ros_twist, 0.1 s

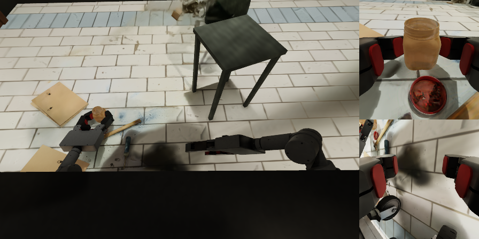R 428 -94 150, 21 61 -76, 8 -79 -61, 106. L 702 485 53, 93 -2 -36, -3 -100 0, 48. Base. Camera 136 -2 941, 51 0 -86, -1 -100 0

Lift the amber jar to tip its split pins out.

right_twist: {linear: {x: 0.000, y: 0.000, z: 0.000}, angular: {x: 0.00, y: 0.00, z: 0.00}}
right_gripper: {position: 0.106}
left_twist: {linear: {x: -0.015, y: -0.002, z: 0.092}, angular: {x: -0.17, y: 0.04, z: 0.12}}
left_gripper: {position: 0.038}
cmd_vel: {linear: {x: 0.000, y: 0.000}, angular: {z: 0.00}}
